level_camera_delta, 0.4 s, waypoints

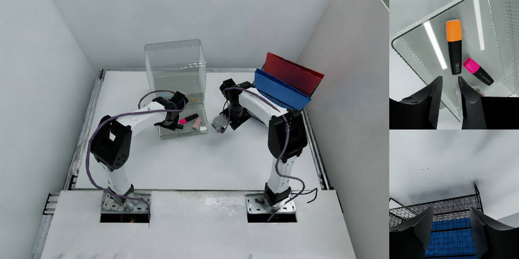R 213 852 534, 10 99 10, -62 -2 79, 50. L -106 874 508, -24 89 38, 26 -32 91, 19. Camera 965, 0 88 48, 100 0 0

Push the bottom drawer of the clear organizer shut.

R500500500500500500501 L486493464536505469481
